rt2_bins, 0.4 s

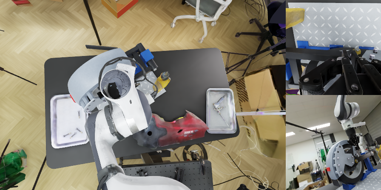R 585 121 265, 13 -9 -99, -43 89 -14, 13. Camera 461 135 904, 15 -15 -98, -13 -98 13

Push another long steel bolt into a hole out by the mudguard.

0 130 129 128 128 128 128 255
